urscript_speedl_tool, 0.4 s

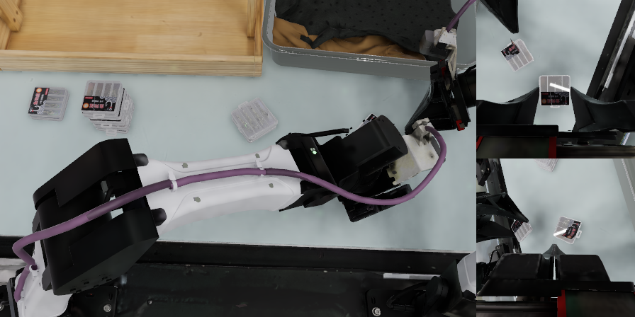R 302 627 306, -80 60 -1, 32 44 84, 0. L 211 641 200, 67 72 20, 28 0 -96, 67. Camera 708, -1 93 36, 100 1 0

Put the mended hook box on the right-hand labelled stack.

speedl(in_tool([0.000, -0.001, 0.000, 0.00, 0.00, 0.01]), a=5) # right
rq_move(255) # right
speedl(in_tool([-0.033, -0.046, -0.087, 0.17, -0.04, -0.18]), a=5) # left
rq_move(102) # left
